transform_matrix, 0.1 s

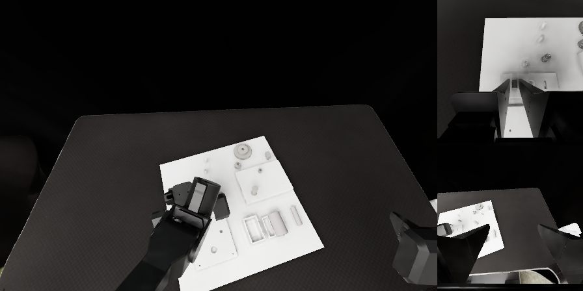R 351 -253 282, 76 0 -65, -2 -100 -2, 86. L 431 148 41, 51 17 -85, 32 -95 0, 15. Camera 273 48 605, 55 5 -84, 3 -100 -3
right matrix: 0.647 -0.019 0.763 0.351 -0.030 -1.000 0.001 -0.253 0.762 -0.024 -0.647 0.282; gripper: 0.086
left matrix: 0.801 0.319 0.507 0.431 0.272 -0.948 0.166 0.148 0.533 0.005 -0.846 0.041; gripper: 0.015

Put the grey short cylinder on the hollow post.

right matrix: 0.646 -0.019 0.763 0.351 -0.030 -1.000 0.001 -0.253 0.763 -0.024 -0.646 0.282
left matrix: 0.800 0.321 0.507 0.431 0.273 -0.947 0.167 0.148 0.534 0.005 -0.846 0.053; gripper: 0.027
